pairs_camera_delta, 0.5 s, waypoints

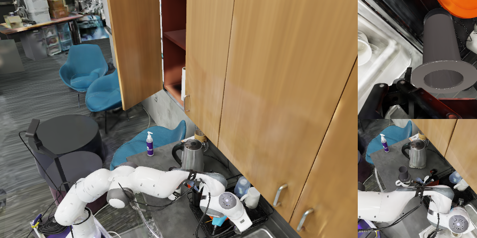R 320 512 1305, 36 54 76, 28 -84 47, 83. Camera 1341, 0 -82 -57

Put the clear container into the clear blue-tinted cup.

position x=-98 y=-70 z=-66 rotation rx=-5.4 ry=-5.6 rz=-3.1 grip=-40
